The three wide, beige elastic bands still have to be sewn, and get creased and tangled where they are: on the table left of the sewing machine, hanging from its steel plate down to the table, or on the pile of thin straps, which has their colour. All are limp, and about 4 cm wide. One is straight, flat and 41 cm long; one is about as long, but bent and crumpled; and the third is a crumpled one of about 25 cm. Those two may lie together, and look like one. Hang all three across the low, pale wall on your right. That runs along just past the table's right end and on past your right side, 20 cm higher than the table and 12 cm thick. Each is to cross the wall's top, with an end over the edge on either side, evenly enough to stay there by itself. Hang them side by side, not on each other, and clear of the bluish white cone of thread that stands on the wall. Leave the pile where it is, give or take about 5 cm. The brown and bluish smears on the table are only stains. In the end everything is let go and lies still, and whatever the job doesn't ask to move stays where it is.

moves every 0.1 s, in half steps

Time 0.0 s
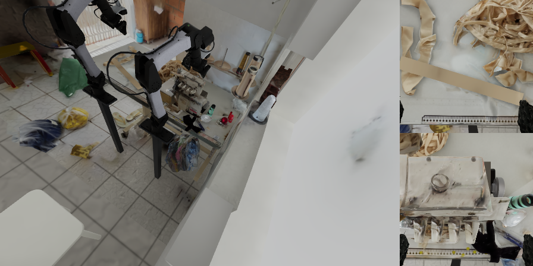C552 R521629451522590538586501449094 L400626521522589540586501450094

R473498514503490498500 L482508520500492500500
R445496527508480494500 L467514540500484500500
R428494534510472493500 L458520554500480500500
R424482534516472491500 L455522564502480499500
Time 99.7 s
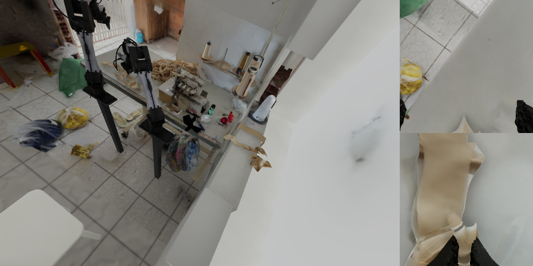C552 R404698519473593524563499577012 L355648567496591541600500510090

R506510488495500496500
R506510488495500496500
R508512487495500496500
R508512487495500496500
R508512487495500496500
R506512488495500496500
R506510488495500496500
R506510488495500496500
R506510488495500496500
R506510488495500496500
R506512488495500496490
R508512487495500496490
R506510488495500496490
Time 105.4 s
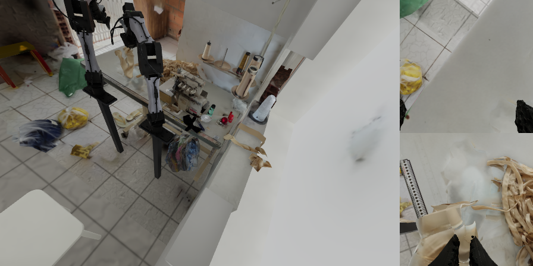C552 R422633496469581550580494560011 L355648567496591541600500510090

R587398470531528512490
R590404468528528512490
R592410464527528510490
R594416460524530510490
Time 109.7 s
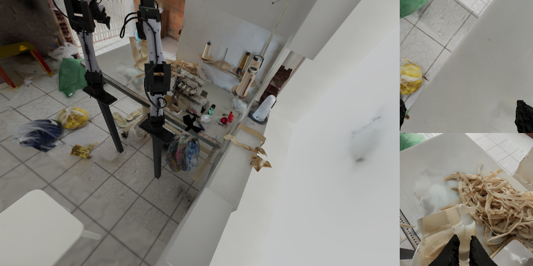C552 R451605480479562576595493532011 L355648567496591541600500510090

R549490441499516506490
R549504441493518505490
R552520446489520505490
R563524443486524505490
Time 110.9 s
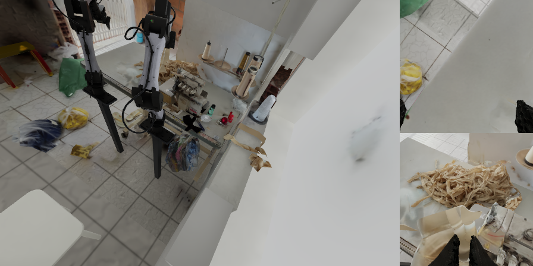C552 R479598455506558582600498494011 L355648567496591541600500510090

R561520452491536504490
R559518448493536505490
R546518460493530505490
R552518459493534505490
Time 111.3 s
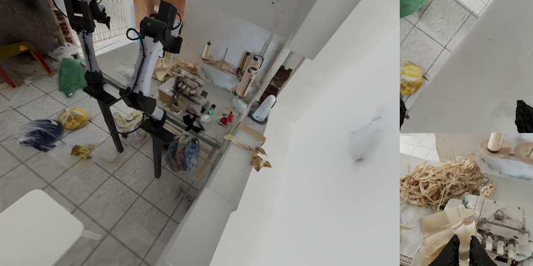C552 R489598448522557579596499474011 L355648567496591541600500510090

R556520458492536506490
R570520453492546506490
R567520453495546506490
R560516453496544505490
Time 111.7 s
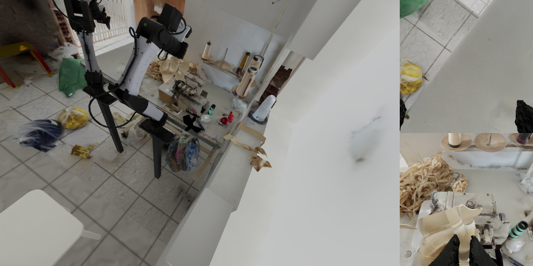C552 R501598439543557570586499448011 L355648567496591541600500510090

R561514452496544505490
R559518451495544506490
R560518450495544506490
R555518446496544508490
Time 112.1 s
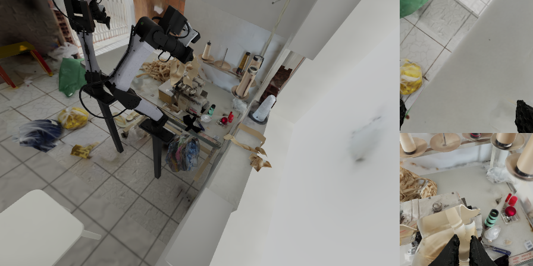C552 R511598430561557555567500426011 L355648567496591541600500510090

R556518441497544507490
R550518440497544507490
R545518439497542507490
R541518437497542507490
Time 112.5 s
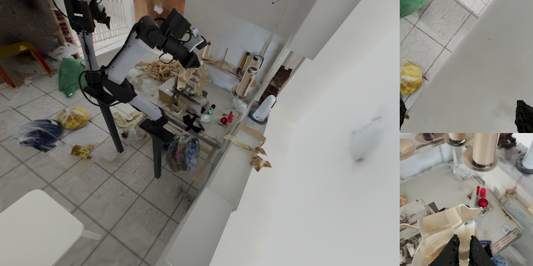C552 R519598418574557536543500410011 L355648567496591541600500510090

R540520428497544507490
R534520427497544507490
R530520425497544507490
R526520425499542508490
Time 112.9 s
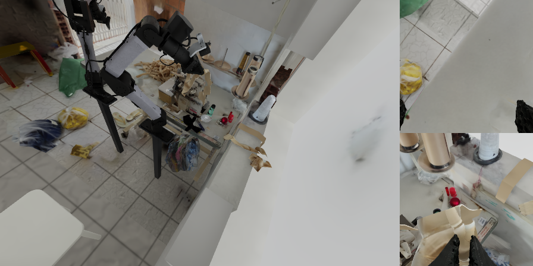C552 R524598404581557513516501401011 L355648567496591541600500510090

R522520421499544508490
R520520417499544508490
R518520418500544507490
R520520415500544507490
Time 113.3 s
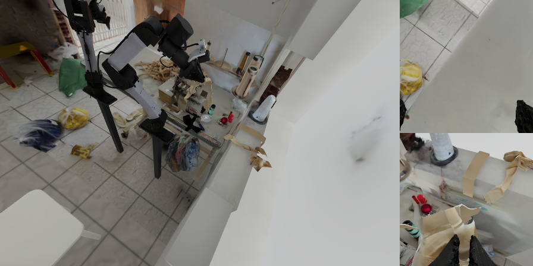C552 R524598390582557490487501401011 L355648567496591541600500510090

R524520412501542509490
R525520435501530509490
R529518433500528507490
R528514426500530503490
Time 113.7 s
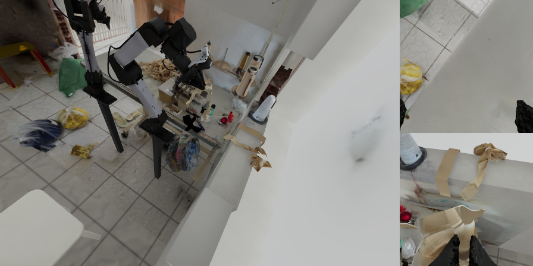C552 R524599380577559475468501405011 L355648567496591541600500510090

R524510427500530503490
R525512418501530502490
R527514410500532503490
R526512405500532503491
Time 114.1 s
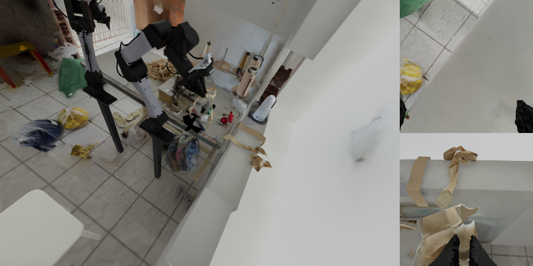C552 R525599368571559461451501413010 L355648567496591541600500510090

R526512405500530500490
R524512399500530500490
R523510393498532501490
R521510419498522501491
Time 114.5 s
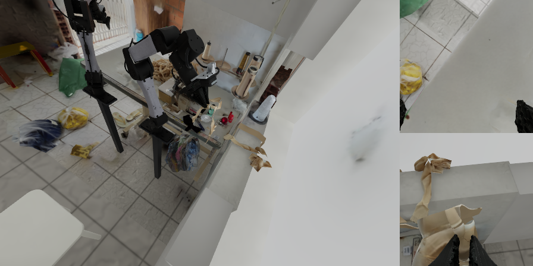C552 R527600355564560451438501421010 L355648567496591541600500510090

R520510417498522501491
R516504408499524498491
R510500397495528496491
R510498414495522496491
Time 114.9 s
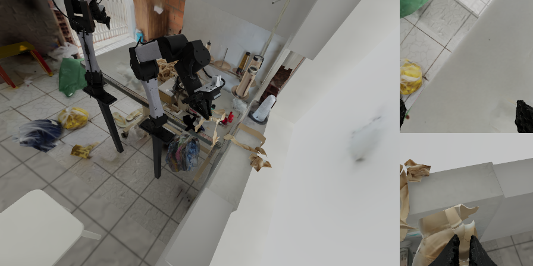C552 R529602343557561445430501428010 L355648567496591541600500510090

R516496415495518496491
R517494410494518495491
R520494393494520495491
R518498414495514496491
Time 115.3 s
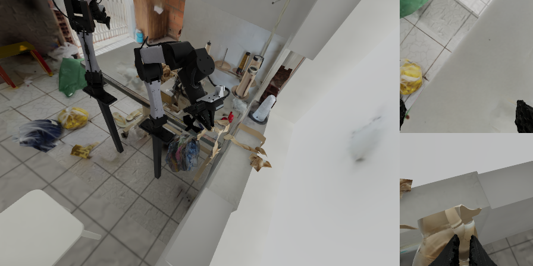C552 R531602331553560440425500434010 L355648567496591541600500510090

R527496417494508495491
R537494417493504493491
R546492409491502491491
R560496408491496491491
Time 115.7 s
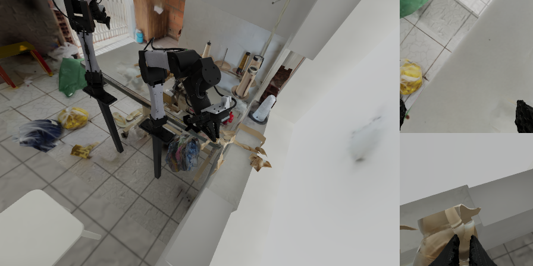C552 R534602320551557436422500437010 L355648567496591541600500510090

R572500415490488490491
R570496429489486491491
R577492436486480488491
R584490438485476489491
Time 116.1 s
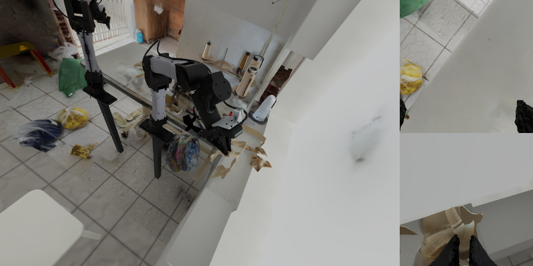C552 R544602310557554438425502434010 L355648567496591541600500510090

R583490444485476489491
R587494443485474489491
R592498447486474488491
R587496450486474488491
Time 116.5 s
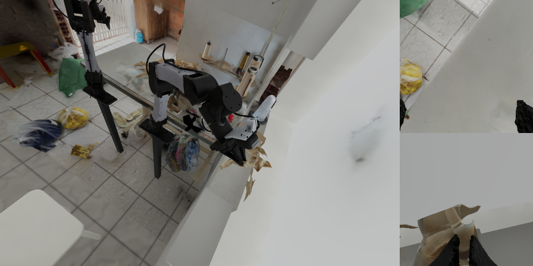C552 R555601302565547441432503427010 L355648567496591541600500510090

R584500453487476489491
R577504460488478494491
R571504465488480494491
R564508472491480494491
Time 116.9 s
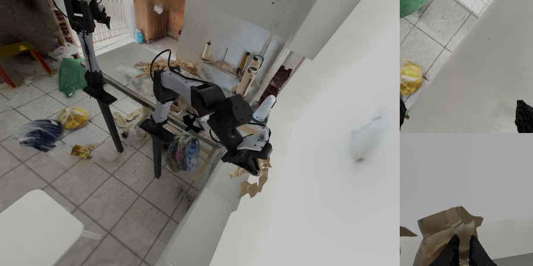C552 R563600296571542444437502422010 L355648567496591541600500510090

R551510481493484497491
R541518486496486501491
R534528489498490504491
R530534491502490506491
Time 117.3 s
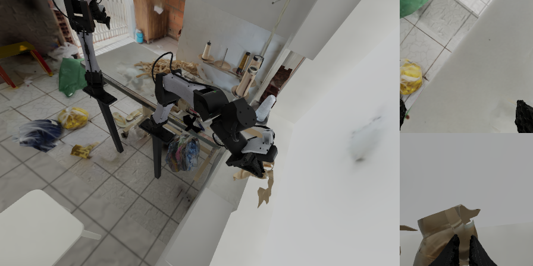C552 R566600295573541445440502420010 L355648567496591541600500510090

R529540489503490508491
R527544490504490509491
R525552494508492511491
R524554495508492511491
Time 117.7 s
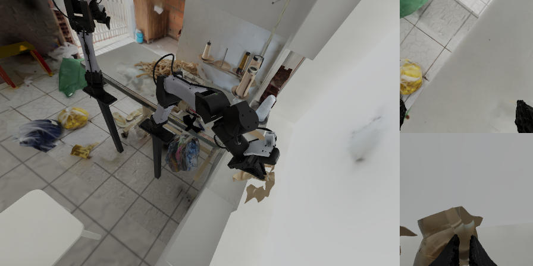C552 R567601294573541446440501420010 L355648567496591541600500510090

R520550498507492510491
R518546497507492510491
R518544497506494508491
R518544497506494508491
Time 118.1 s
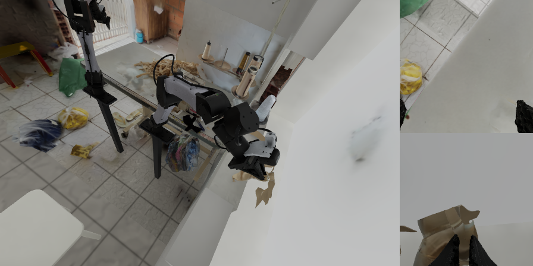C552 R568602294573542446441501419010 L355648567496591541600500510090

R518542497506494508491
R517542496506494508491
R517540496506494508491
R512532496506496505491
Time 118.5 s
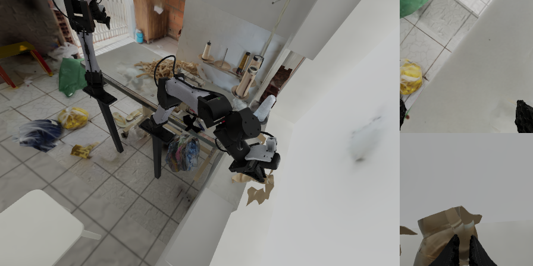C552 R569606293573545449442501418010 L355648567496591541600500510090

R506516501
R501500504
R498492504
R500492503
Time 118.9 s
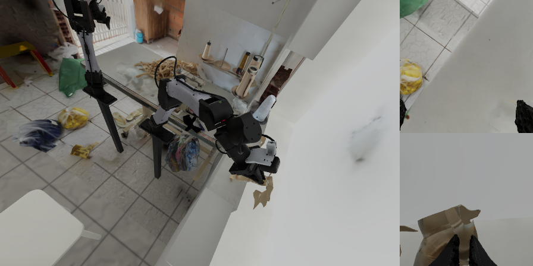C552 R570608293573547450443501418010 L355648567496591541600500510090

R500492503
R498492501
R498492501
R498492501
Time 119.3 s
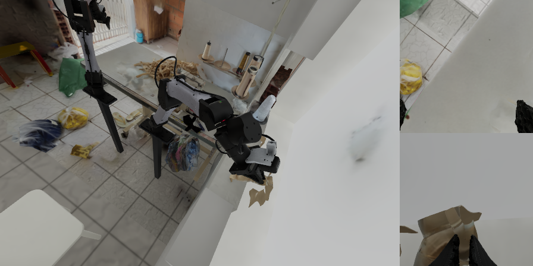C552 R570608293573547450443501418010 L355648567496591541600500510090

R497492502
R498494501
R498492501
R498494501
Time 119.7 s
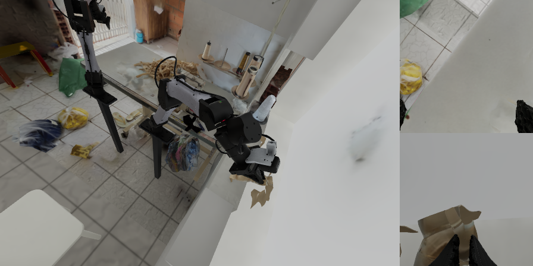C552 R570608293573547450443501418010 L355648567496591541600500510090

R498492501
R498494501
R498494501
R498494501
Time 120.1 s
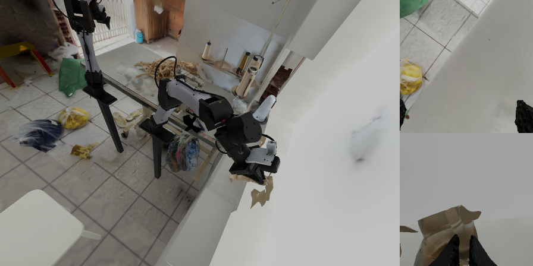C552 R570608293573547450443501418010 L355648567496591541600500510090

R498494501
R498494501
R498496501
R498496501
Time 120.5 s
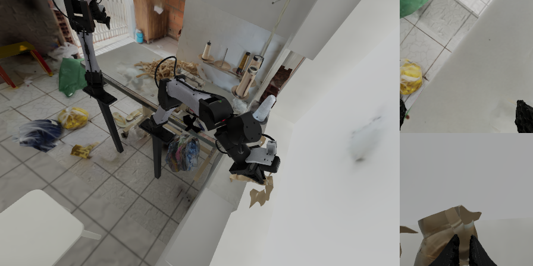C552 R570608293573547450443501418010 L355648567496591541600500510090

hold
hold
hold
hold
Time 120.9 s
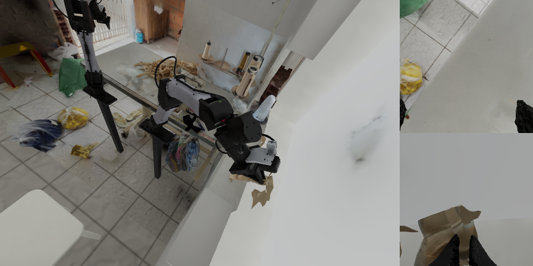C552 R570608293573547450443501418010 L355648567496591541600500510090

hold
hold
hold
hold
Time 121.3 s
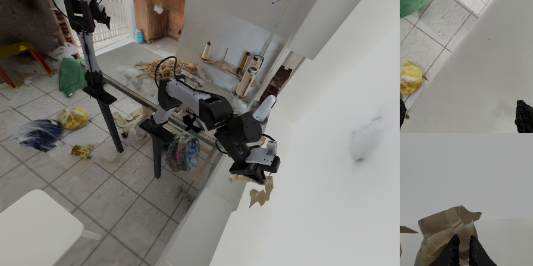C552 R570608293573547450443501418010 L355648567496591541600500510090

hold
hold
hold
hold
